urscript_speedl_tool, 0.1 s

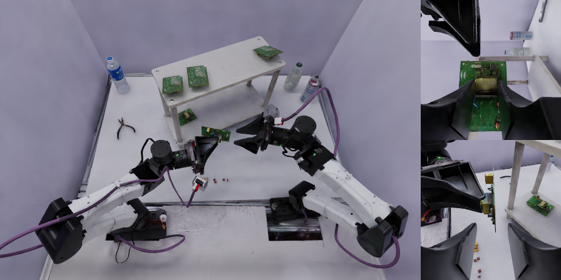R 102 641 392, -98 1 21, 21 1 98, 39. L 25 667 380, 97 2 22, -2 100 0, 27. Camera 941, 1 86 51, 100 -1 0

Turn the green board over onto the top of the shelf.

speedl(in_tool([0.010, 0.004, 0.083, -0.04, 0.04, 0.00]), a=5) # right
rq_move(140) # right
speedl(in_tool([0.008, -0.010, 0.002, 0.05, 0.04, 0.12]), a=5) # left
rq_move(221) # left
